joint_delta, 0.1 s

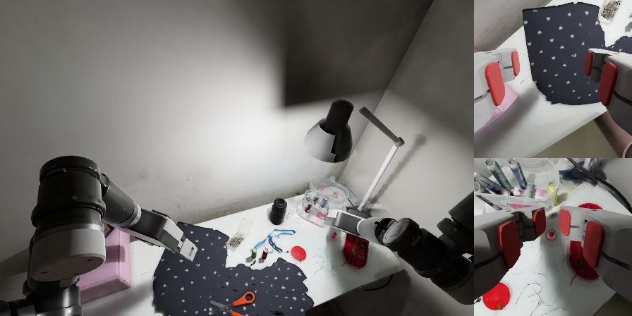R joints -6 72 115 111 24 -63 -21, 441 -363 55, 48 -21 -85, -43 -90 -2, 24. L joints -110 -115 156 -118 0 141 -49, 338 169 133, 20 -7 -98, -37 -93 -1, 104. Torso joints 117. Base. Camera 77 -1 757, 69 -2 -72, -1 -100 1

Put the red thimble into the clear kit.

R495501499496498501502499 L500500500500500500500502 B500500500
